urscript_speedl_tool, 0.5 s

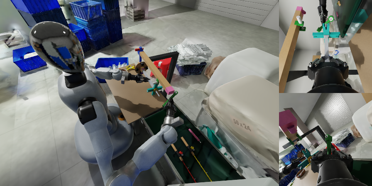R 243 675 519, 23 7 97, 78 58 -23, 18. L 86 687 740, 98 9 -16, -9 100 -3, 18. Camera 1304, 0 76 65, 100 0 0

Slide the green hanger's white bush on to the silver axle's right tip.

speedl(in_tool([0.102, 0.000, 0.027, -0.03, 0.37, -0.21]), a=5) # right
rq_move(255) # right
speedl(in_tool([0.000, 0.000, 0.000, 0.00, 0.00, 0.00]), a=5) # left
rq_move(255) # left
